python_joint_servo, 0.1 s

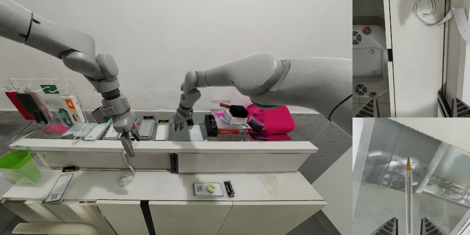R joints 52 6 -143 -40 -28 45 9, 719 12 18, 37 15 -92, -38 93 0, 27. L joints -98 39 158 -115 114 -25 46, 461 203 124, 0 -16 -99, 100 -1 0, 84. Base. Camera 60 21 541, 84 0 -55, 1 -100 1
right.servo_j([0.910, 0.098, -2.501, -0.701, -0.489, 0.785, 0.165])
right.gripper.move(0.027)
left.servo_j([-1.705, 0.681, 2.763, -2.005, 1.996, -0.441, 0.807])
left.gripper.move(0.084)
base.move(0.000, 0.000, 0.000)

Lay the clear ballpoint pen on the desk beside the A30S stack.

right.servo_j([0.906, 0.106, -2.501, -0.673, -0.493, 0.797, 0.156])
right.gripper.move(0.030)
left.gripper.move(0.086)
